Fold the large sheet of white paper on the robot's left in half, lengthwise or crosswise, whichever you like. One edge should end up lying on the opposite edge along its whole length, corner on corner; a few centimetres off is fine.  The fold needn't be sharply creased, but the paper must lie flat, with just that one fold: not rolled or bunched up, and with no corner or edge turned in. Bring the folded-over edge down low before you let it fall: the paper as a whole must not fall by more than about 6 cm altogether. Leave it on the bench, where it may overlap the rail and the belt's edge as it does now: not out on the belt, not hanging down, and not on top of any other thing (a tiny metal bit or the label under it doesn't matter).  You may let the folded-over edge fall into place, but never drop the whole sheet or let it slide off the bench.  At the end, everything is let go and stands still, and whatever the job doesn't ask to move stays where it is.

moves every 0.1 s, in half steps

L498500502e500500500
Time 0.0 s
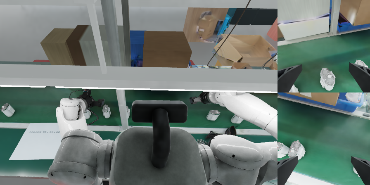C547 R597681400488581557597498523089e638613293 L440681404523558578596501472090e452676286

L491498504502496500500e500500502
L482496511504494501500e500500502
L471494515504490499500e497500505
L462492519506486499500e496500507
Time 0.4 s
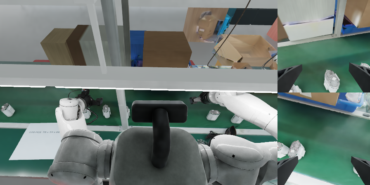C547 R597681400488581557597498523089e638613293 L436680406518556581597501477090e452676287

L451488521508484500500e496500507
L442488523508480500500e496498509
L432486525510476500500e496498511
L428484524510474500500e496498511
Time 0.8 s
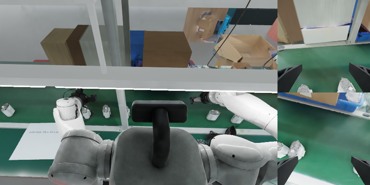C547 R597681400488581557597498523089e638613293 L426678410508551585599502490090e452676288

L418486520511472498500e493498513
L413486517511470496500e493498515
L404488513509466496500e493498515
L400488509509464496500e493498517
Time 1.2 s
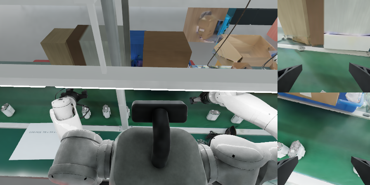C547 R597681400488581557597498523089e638613293 L406675414487544589599499516090e450675291

L396492500509462494500e493498515
L394498491508460491500e495498515
L391504484506458491500e493496517
L393508477506458489500e493496517
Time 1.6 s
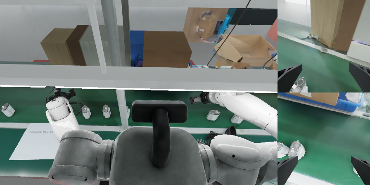C547 R597681400488581557597498523089e638613293 L384676412464542583590491543090e449675294

L396514467504458489500e493496517
L400522458501456486500e493496517
L407528453499456484500e493496517
L415534446499458484500e493496517
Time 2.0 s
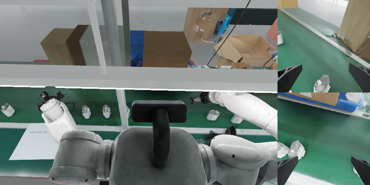C547 R597681400488581557597498523089e638613293 L367680404446545571573484566090e448674297

L424540440498458481500e495496515
L435548436496458481500e495496517
L445548436494460480500e493494517
L458552435492464478500e493494515
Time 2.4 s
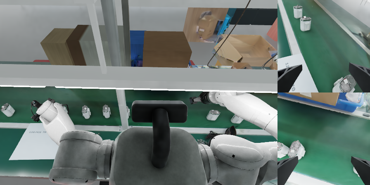C547 R597681400488581557597498523089e638613293 L352692389434558548544478587090e447673300

L466550436492466478500e493494515
L476552436492468478500e493496513
L487550440490470480500e495496513
L495546444490474480500e496496511
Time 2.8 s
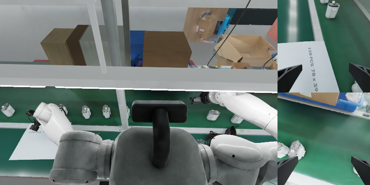C547 R597681400488581557597498523089e638613293 L349703376436571528520479596090e446672302

L501540453492478480500e496496511
L503536456491480482500e494496509
L505532462493482484500e496496507
L507526467494486487500e497498505
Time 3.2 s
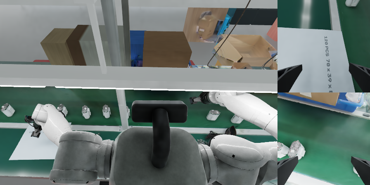C547 R597681400488581557597498523089e638613293 L350710368441579517506483598090e446672304

L507520475496488489500e497498505
L505512483495492493500e497498505
L502506490497496495500e497498504
L499502496e498500502
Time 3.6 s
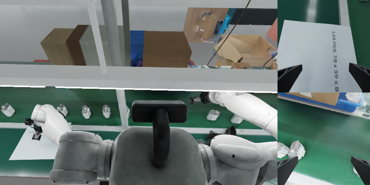C547 R597681400488581557597498523089e638613293 L351713364445583511499486599090e445671304

hold
hold
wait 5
L495512473498500500460
L490524447496500499460
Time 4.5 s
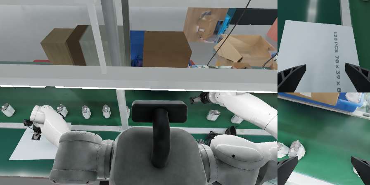C547 R597681400488581557597498523089e638613293 L351714362446583511499486599077e445671304

L489532431496500501464
L493536431496500501483
L494540429494500499494
L493538433492500498500e487504440
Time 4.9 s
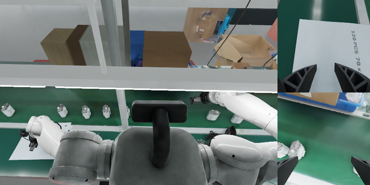C547 R597681400488581557597498523089e638613293 L348721348446584508498489599041e445674294

L492542435492500498500e483502440
L489544435490500500500
L491544443492500500500
L493528462
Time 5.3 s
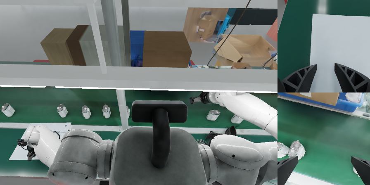C547 R597681400488581557597498523089e638613293 L347729337447584504499494600041e443674285

L495526473494500499500
L496530481
L497530483496500501500e487496483
L499524485494500501500e487496483
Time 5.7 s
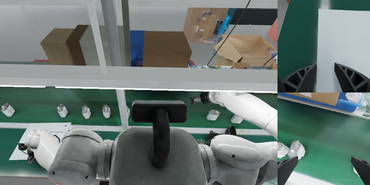C547 R597681400488581557597498523089e638613293 L346734334447585502498497600041e442673282

L498520487
L498516489
L500514492
L498512491496500499500
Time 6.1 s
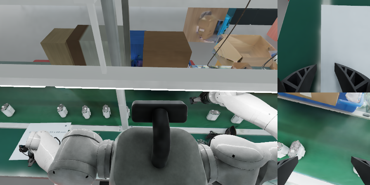C547 R597681400488581557597498523089e638613293 L346737332447585500498498600041e441673281

L497512493
L499512496
L500508498
L500504498
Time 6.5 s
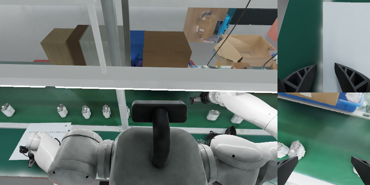C547 R597681400488581557597498523089e638613293 L346739331447585499498499600041e441673281

hold
hold
hold
L500502498498502500487
L500502500498502500487
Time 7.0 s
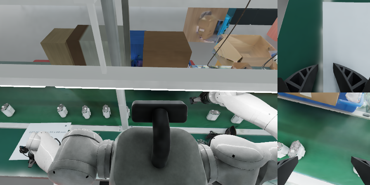C547 R597681400488581557597498523089e638613293 L346739331447585499498500600032e440673281

L500502498500500500465
L500502498500500500471
L500502498500500500485
L500502500500500500493
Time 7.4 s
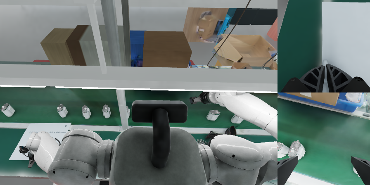C547 R597681400488581557597498523089e638613293 L345739331447585499499500600008e441673281

L500502500500500500493
L500500500500500500493
L500464500508500500493
L502426500516500501493
L496404499520498502493
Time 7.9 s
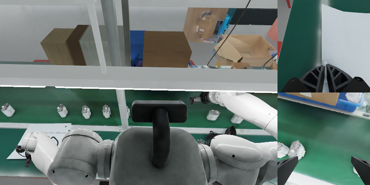C547 R597681400488581557597498523089e638613293 L346730331447585505499493600008e442673279

L498408498520500502493
L498444500512500502493
L498480498e496498487
Le492496490
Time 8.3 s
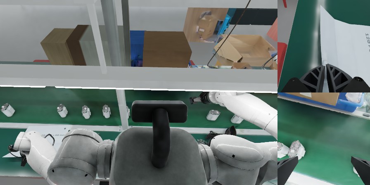C547 R597681400488581557597498523089e638613293 L346722331447584511498486599008e444673277

L498496500
L498496502
L499496504
L499496504
L500496502
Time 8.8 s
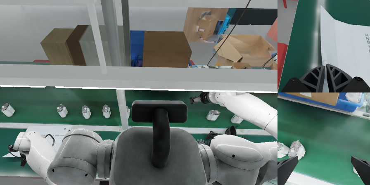C547 R597681400488581557597498523089e638613293 L346721331447584511499486599008e443673276

L498498502
hold
hold
hold
hold
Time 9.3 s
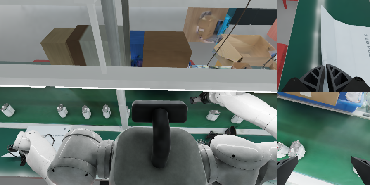C547 R597681400488581557597498523089e638613293 L345721331447584511499486599008e443673277

L500474529502500498493
L500448559506500499493
L496442581510500502493
L497456577508500502493e472490537
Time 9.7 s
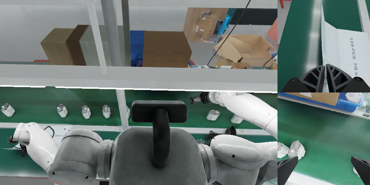C547 R597681400488581557597498523089e638613293 L346713341447584513498483599008e441673284

L498470563e471490525
L496478560504502501493
L498486569
L499490565504500501493
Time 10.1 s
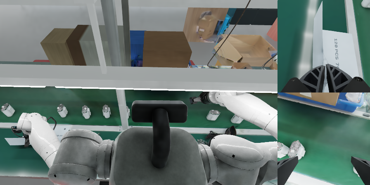C547 R597681400488581557597498523089e638613293 L345710354447583516498480598008e436671290

L497498567506500501493
L498508571
L499508565504500501493
L498514563504502501493
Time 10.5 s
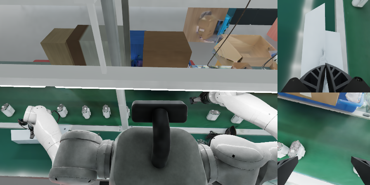C547 R597681400488581557597498523089e638613293 L345711366447583518498478597008e434669297

L497526565504502499493
L499528557504500499493
L500534553504500501493
L498540549504500501493
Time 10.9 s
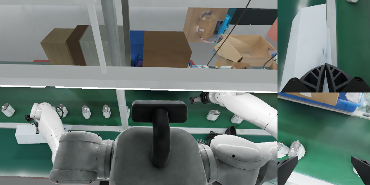C547 R597681400488581557597498523089e638613293 L345718378447582521498474597008e432666304

L502540543
L499522526
L500520518502500500493
L497524516
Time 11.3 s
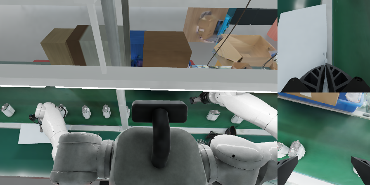C547 R597681400488581557597498523089e638613293 L345724384446582522498473596008e431664308

L502526513502500498493
L500518512
L498514510
L498512508
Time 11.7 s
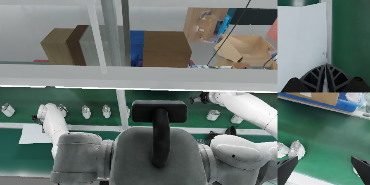C547 R597681400488581557597498523089e638613293 L345728386447582523498472596008e431663310

L498510508502502500493
L498510508
L499510506
L499510506
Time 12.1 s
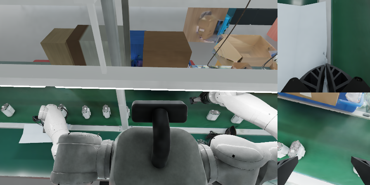C547 R597681400488581557597498523089e638613293 L345731387447582524498471596008e430662311

L499504506
hold
hold
hold
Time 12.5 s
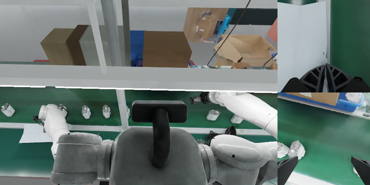C547 R597681400488581557597498523089e638613293 L345731387447582524498471596008e430662312

hold
hold
hold
L500500500500500500523
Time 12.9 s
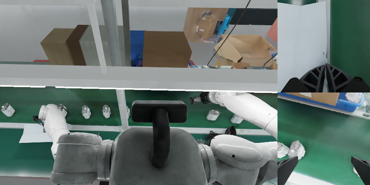C547 R597681400488581557597498523089e638613293 L345731387447581524499471596010e430662312

L500500500500500500523
L500500500500500500517
hold
hold
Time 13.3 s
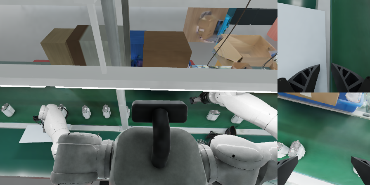C547 R597681400488581557597498523089e638613293 L345731387447581524499471596029e430662312

hold
hold
L518462489
L538424481
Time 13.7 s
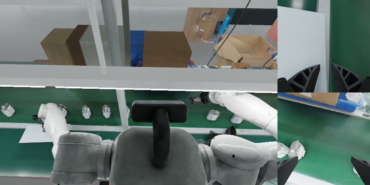C547 R597681400488581557597498523089e638613293 L347725386447581523498471596029e432664310

L554414472
L562424463
L566432456
L569434452
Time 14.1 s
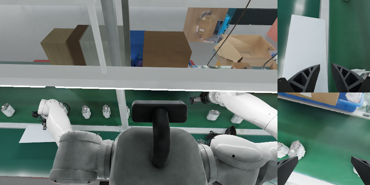C547 R597681400488581557597498523089e638613293 L359708379447581524499471596029e440670303

L543466468
L516494489
L505506495
L503502496
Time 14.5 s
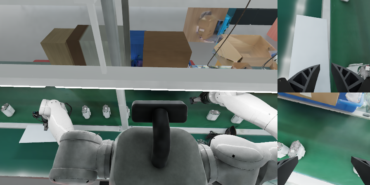C547 R597681400488581557597498523089e638613293 L362706377447581524499471596029e444672300

L503502496
hold
hold
hold
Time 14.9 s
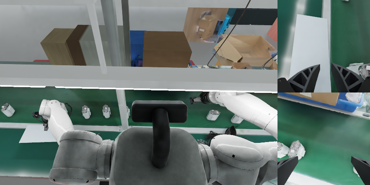C547 R597681400488581557597498523089e638613293 L362706376447581524499471596029e444672300

hold
hold
hold
hold
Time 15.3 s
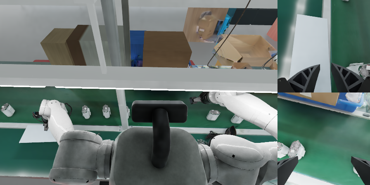C547 R597681400488581557597498523089e638613293 L362706376447581524499471596029e444672300

hold
hold
hold
hold
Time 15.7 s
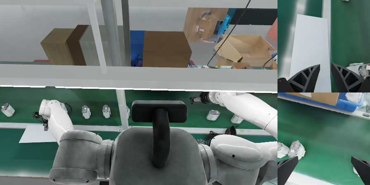C547 R597681400488581557597498523089e638613293 L362706376447581524499471596029e444672300

done
